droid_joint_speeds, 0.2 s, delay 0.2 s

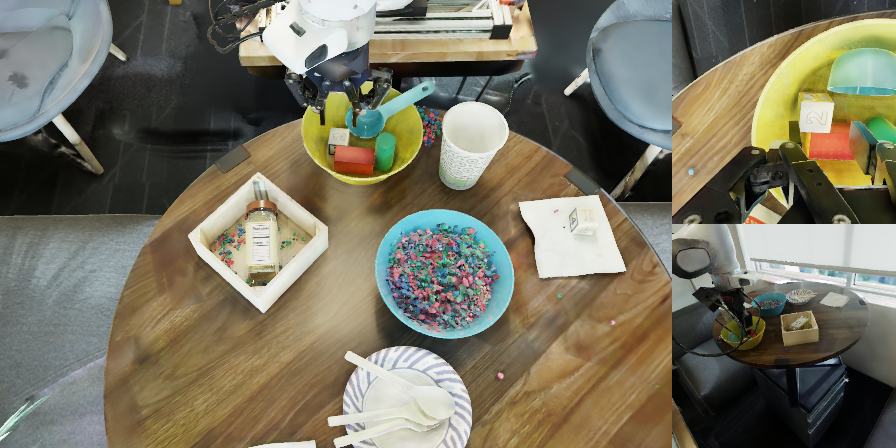R joints 3 -9 -15 -145 -3 138 -6, 440 -93 81, 0 0 -100, 8 100 0, 41. Camera 938 -98 728, -45 0 -89, 0 100 0

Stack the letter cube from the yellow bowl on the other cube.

[-0.01, 0.23, 0.00, -0.07, 0.09, 0.28, 0.03, 0.53]
